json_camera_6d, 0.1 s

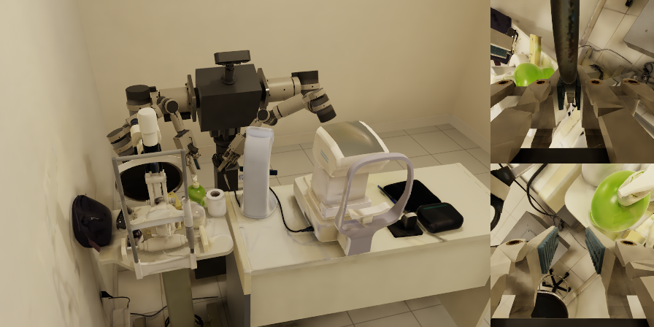R -225 25 1948, 27 85 46, -55 52 -65, 31. L -107 21 2012, -61 77 20, 54 21 82, 9. Camera 1265, 0 -83 -56
{"right": {"position": [-0.225, 0.025, 1.948], "rotation": [0.793, 0.074, -0.604, -0.547, 0.523, -0.654], "gripper": 0.031}, "left": {"position": [-0.107, 0.021, 2.012], "rotation": [-0.583, -0.604, 0.543, 0.537, 0.215, 0.816], "gripper": 0.009}}

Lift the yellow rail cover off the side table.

{"right": {"position": [-0.297, 0.101, 1.943], "rotation": [0.576, 0.334, -0.746, -0.809, 0.363, -0.462], "gripper": 0.031}, "left": {"position": [-0.107, 0.021, 2.012], "rotation": [-0.584, -0.603, 0.544, 0.537, 0.215, 0.815], "gripper": 0.000}}
